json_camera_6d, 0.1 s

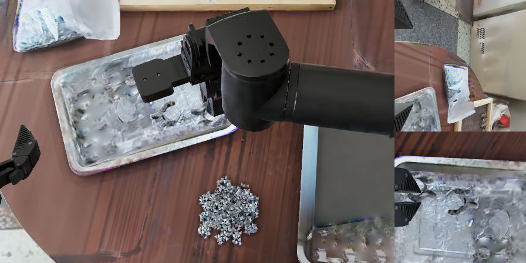R 26 -52 992, 0 31 95, -35 -89 29, 14. L -313 -3 860, -6 -58 81, 99 -10 0, 108. Camera 945, 0 -31 -95
{"right": {"position": [0.026, -0.052, 0.992], "rotation": [-0.938, 0.329, -0.108, -0.346, -0.891, 0.292], "gripper": 0.014}, "left": {"position": [-0.313, -0.003, 0.860], "rotation": [-0.084, -0.807, -0.585, 0.995, -0.102, -0.002], "gripper": 0.108}}

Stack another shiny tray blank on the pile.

{"right": {"position": [0.027, -0.054, 0.986], "rotation": [-0.938, 0.329, -0.108, -0.347, -0.891, 0.293], "gripper": 0.000}, "left": {"position": [-0.313, -0.003, 0.860], "rotation": [-0.084, -0.807, -0.585, 0.995, -0.102, -0.002], "gripper": 0.108}}
